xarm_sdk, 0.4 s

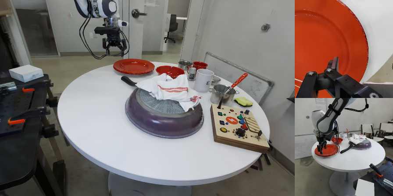R 559 333 75, 5 -5 -100, -77 64 -7, 88. Camera 315 -607 365, 39 76 -52, 90 -42 7
arm.set_servo_cartesian([558.7, 333.2, 74.5, -175.9, -0.3, -129.9])
arm.set_gripper_position(845)

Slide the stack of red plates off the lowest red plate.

arm.set_servo_cartesian([568.0, 335.0, 69.7, -174.9, -0.1, -127.9])
